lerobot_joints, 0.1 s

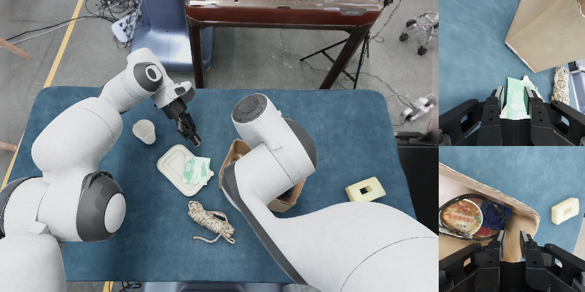R joints 9 0 3 -134 -29 120 -18, 465 -241 189, -8 -44 -89, 6 -90 44, 21. L joints -1 62 -8 -59 -30 84 35, 608 35 73, -59 -53 -61, -74 5 67, 28. Camera 252 -42 870, 39 -1 -92, 2 -100 1
{"right_j1.pos": 8.7, "right_j2.pos": 0.2, "right_j3.pos": 2.9, "right_j4.pos": -133.8, "right_j5.pos": -28.8, "right_j6.pos": 120.3, "right_j7.pos": -17.9, "right_grip.pos": 25, "left_j1.pos": -1.0, "left_j2.pos": 62.4, "left_j3.pos": -7.9, "left_j4.pos": -58.9, "left_j5.pos": -30.0, "left_j6.pos": 83.5, "left_j7.pos": 35.0, "left_grip.pos": 32}

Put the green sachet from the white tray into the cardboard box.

{"right_j1.pos": 8.7, "right_j2.pos": 0.2, "right_j3.pos": 2.9, "right_j4.pos": -133.8, "right_j5.pos": -28.8, "right_j6.pos": 120.3, "right_j7.pos": -17.9, "right_grip.pos": 25, "left_j1.pos": 0.0, "left_j2.pos": 64.8, "left_j3.pos": -8.9, "left_j4.pos": -55.4, "left_j5.pos": -30.8, "left_j6.pos": 81.0, "left_j7.pos": 35.9, "left_grip.pos": 33}
